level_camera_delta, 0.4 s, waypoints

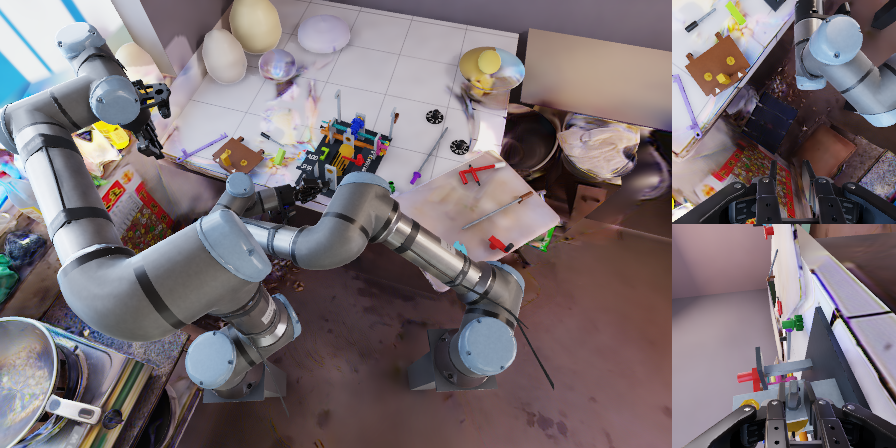R -55 1005 670, 93 12 34, -15 99 8, 22. L -467 718 592, 0 100 0, 30 0 -95, 28. Camera 1068, -2 89 47, 100 2 0

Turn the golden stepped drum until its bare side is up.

R506499502500500500501 L500500500500500500499
